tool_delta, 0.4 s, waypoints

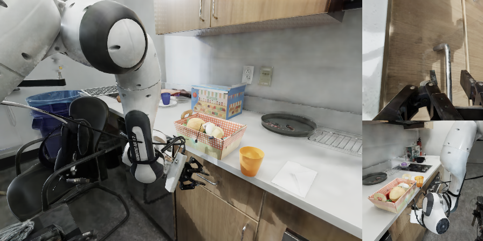R 88 501 607, 87 47 12, -39 83 -40, 38. Camera 587, -1 36 93, 100 2 0

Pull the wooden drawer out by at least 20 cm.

R500503502495499501501
